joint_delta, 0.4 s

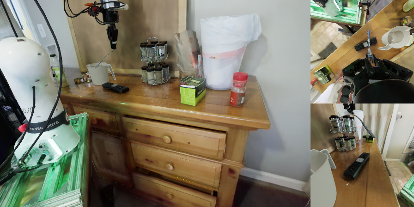R joints 29 -14 17 -129 8 112 34, 294 348 240, -11 0 -99, -16 99 2, 21. Camera 227 -579 348, 25 85 -46, 94 -32 -8

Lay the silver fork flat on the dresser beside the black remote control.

R409577397455591469509479
